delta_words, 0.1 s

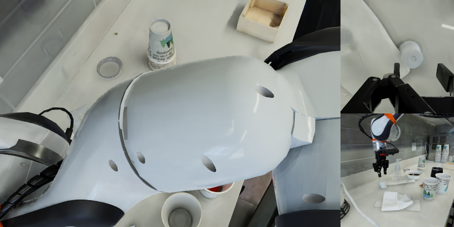R -288 685 164, 0 100 0, -21 0 -98, 57. Camera 789, 0 88 47, 100 0 0

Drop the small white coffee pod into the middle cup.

R down 26 close 1
